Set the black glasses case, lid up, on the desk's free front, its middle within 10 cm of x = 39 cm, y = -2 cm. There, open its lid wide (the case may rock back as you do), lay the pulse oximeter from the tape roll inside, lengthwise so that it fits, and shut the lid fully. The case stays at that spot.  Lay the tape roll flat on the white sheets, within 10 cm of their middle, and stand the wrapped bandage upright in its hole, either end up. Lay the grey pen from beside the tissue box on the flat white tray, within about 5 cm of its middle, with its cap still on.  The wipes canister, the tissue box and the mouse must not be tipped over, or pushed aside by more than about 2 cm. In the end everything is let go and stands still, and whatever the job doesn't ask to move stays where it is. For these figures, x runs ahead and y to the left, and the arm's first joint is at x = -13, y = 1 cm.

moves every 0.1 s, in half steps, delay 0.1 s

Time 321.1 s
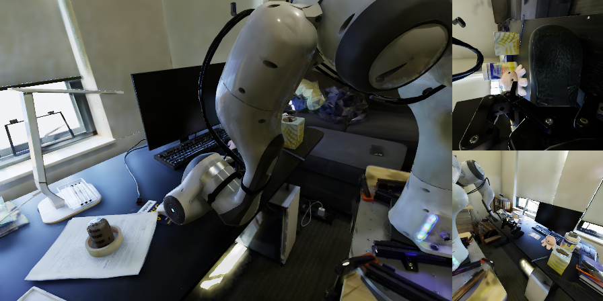C526 R507611424547530583486595474088e540496331

hold
hold
R489490476
R475480455
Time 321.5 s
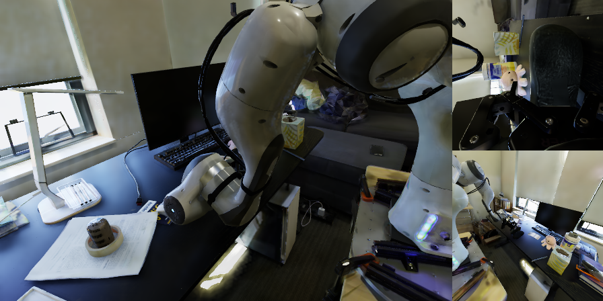C526 R507611424547530583486595474088e541496331

R467454438494500503500
R468426428487500505500
R483380442466498514500
R499342462445496522500
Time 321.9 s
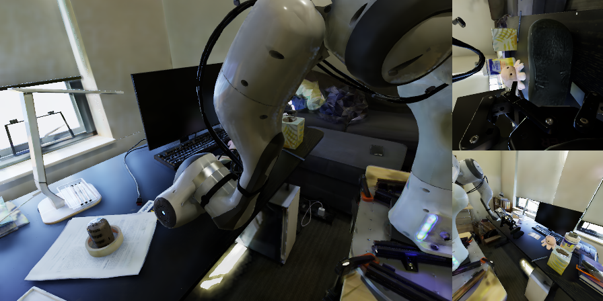C526 R500607417543534584483594471088e543491331

R531324508432492526500
R559324543424488529500
R587356579430482526500
R597388594439478525500
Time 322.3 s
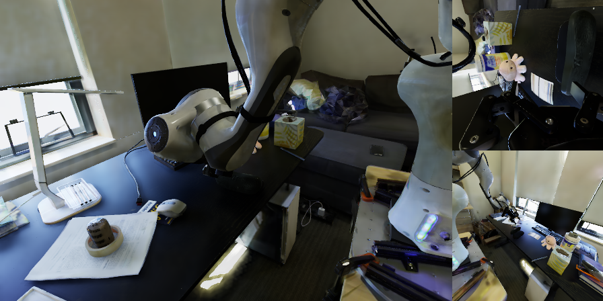C526 R497584422536557574473582450088e558468340

R602418603449476520500
R598438603458474517500
R590446604462474516500
R582446607466472516500
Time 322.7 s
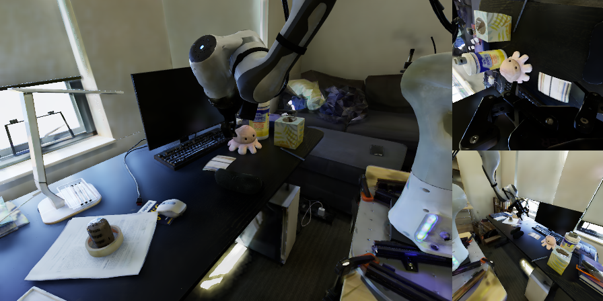C526 R511568446521577560468564430088e584450360

R575444612466472516500
R572442618468472516500
R568448619468474514500
R562450624470474515500
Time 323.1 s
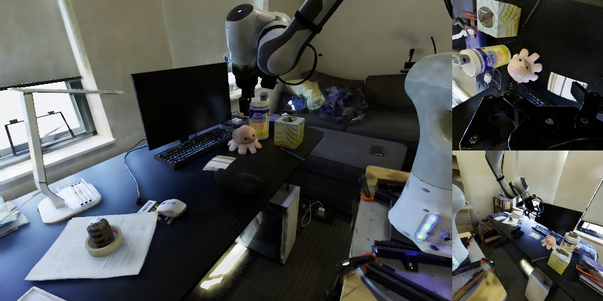C526 R521559465510586551471551419088e595447367

R552456633472476513500
R545462640477476509500
R527478608487480505500
R524490622490482499500
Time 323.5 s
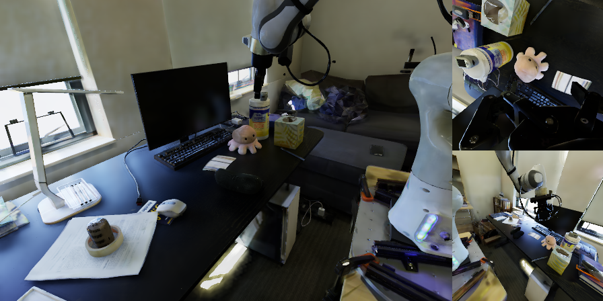C526 R532551484497593537473534410088e597448371

R523500630488482499500
R530510655482482496500
R536514672480480496500
R533522679478480495500
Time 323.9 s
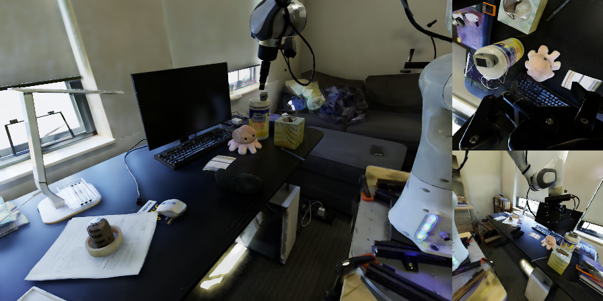C526 R538548503491595531477528407088e586453378

R527528680478480495500
R516530665478480497500
R508530650480482498500
R494528616484484498500
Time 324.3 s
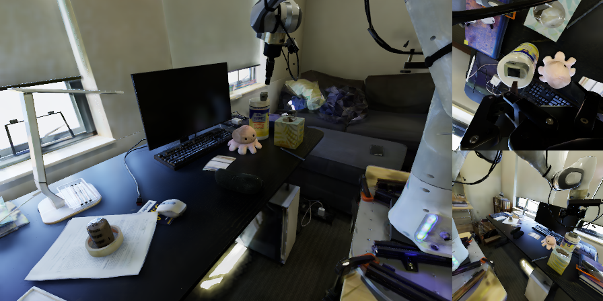C526 R547550528490597521482519403088e578466397

R485522587488484499500
R476516551494486499500
R471508527496488500500
R473502509496490500500
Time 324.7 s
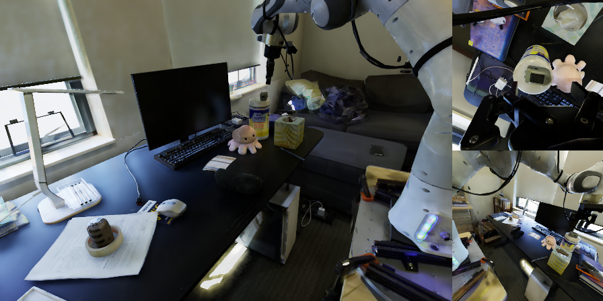C526 R549553541490598516485514402088e579479412

R474500499496490500500
R480500496496492502500
R484502496498492502500
R488504497498494502500
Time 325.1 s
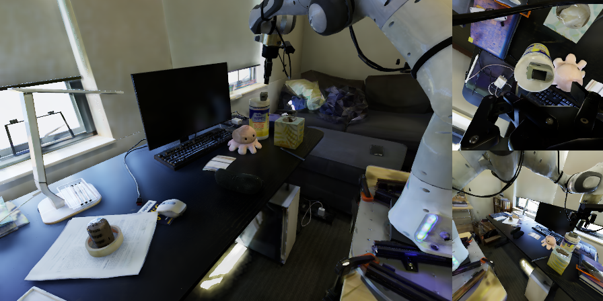C526 R547553541490598515487514402088e578482414

R494504499
R498502500
R500502500
hold
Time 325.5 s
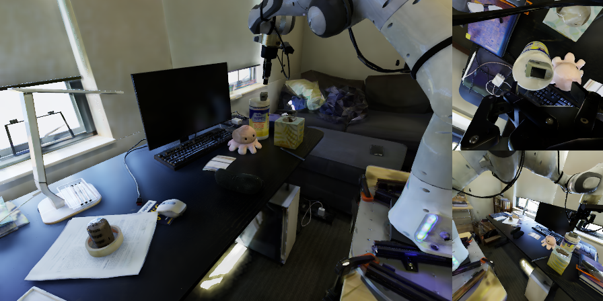C526 R546553541489598514489513401088e578483414

hold
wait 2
R498518504500512502500
R497536508500524504500
R497558510500530504500
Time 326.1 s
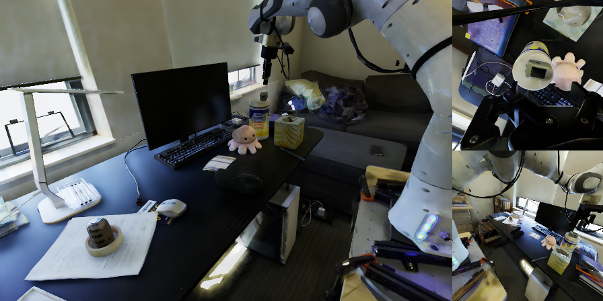C526 R546554541489598513488512401088e578484414

R498574514500532502500
R500576514502524500500
R501570510504516500500
R501556508504512500500
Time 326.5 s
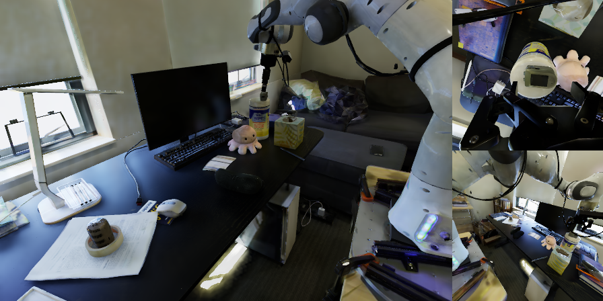C526 R545564542489599512478510403088e577487416

R502546504504510502500
R502528502504508502500
R502514502504508502500
R502506500504508502500
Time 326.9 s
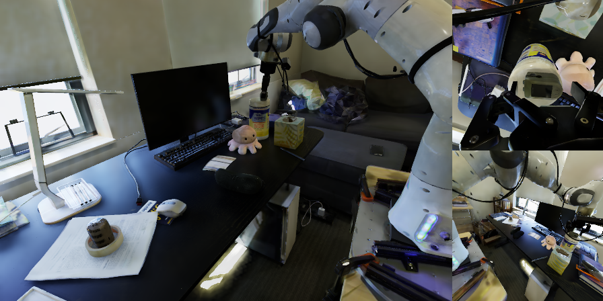C526 R545570543490599512476510403088e576490417

R500502502506506503500
R500502500506506501500
R500502500504506500500
R501502494502506500500
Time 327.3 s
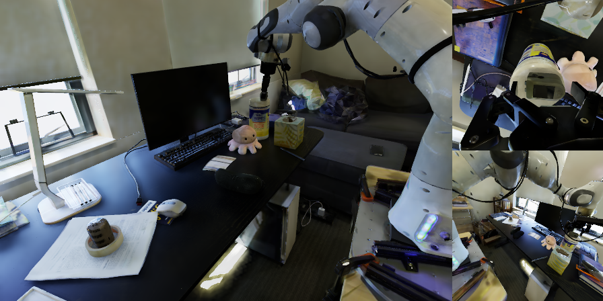C526 R546571544489598514476511404088e576490417

R499498492
R499494492
R499492492
R503492494
